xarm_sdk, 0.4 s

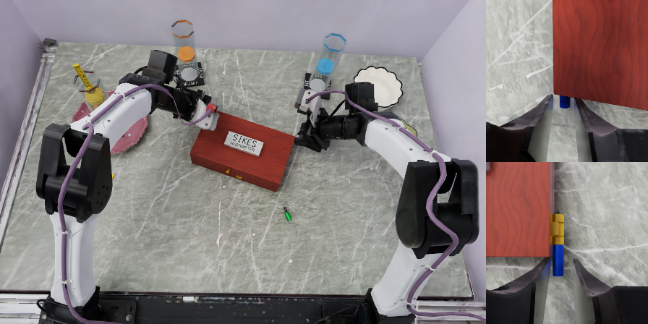R 436 -169 48, 27 74 -62, 95 -32 3, 23. L 510 80 49, 17 -73 -66, -81 28 -52, 23. Camera 11 12 851, 40 -4 -92, 1 -100 5
right.set_servo_cartesian([436.2, -168.9, 48.2, 177.6, -51.7, 73.1])
right.set_gripper_position(222)
left.set_servo_cartesian([509.6, 79.6, 48.8, -141.9, -33.2, -132.3])
left.set_gripper_position(220)

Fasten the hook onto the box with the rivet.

right.set_servo_cartesian([427.4, -186.8, 90.3, 178.9, -51.6, 72.0])
right.set_gripper_position(221)
left.set_servo_cartesian([502.8, 94.5, 70.2, -157.2, -33.9, -105.2])
left.set_gripper_position(228)
